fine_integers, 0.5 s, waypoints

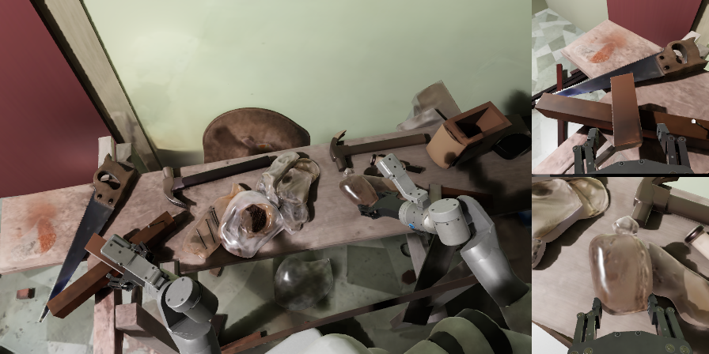R 324 -413 62, 64 2 -77, 2 -100 0, 52. L 497 170 128, 76 36 -54, 42 -91 0, 71. Camera 120 43 989, 39 -26 -88, -55 -83 0
32364,-41318,6218,-29457,-307,-10630,5234,49711,16971,12804,-25250,-5616,-13844,7115

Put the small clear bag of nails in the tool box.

30152,-53010,14493,-29996,-8942,-12766,1161,49712,16959,12803,-25249,-5629,-13847,7206
